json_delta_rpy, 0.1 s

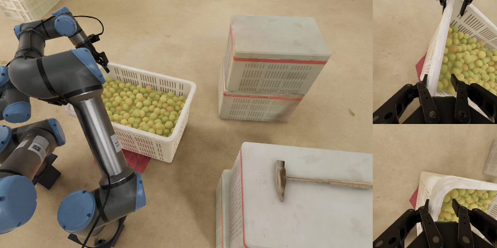R 530 267 277, 2 -44 -90, 48 -78 40, 56. L 314 207 285, 51 -13 -85, 47 -78 40, 57. Camera 42 -585 1073, 48 32 -82, 56 -83 0

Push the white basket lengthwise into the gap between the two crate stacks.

{"right": {"position": {"x": -0.1, "y": -0.6, "z": 0.4}}, "left": {"position": {"x": 0.2, "y": -0.4, "z": 0.4}, "grip": 0.64}}
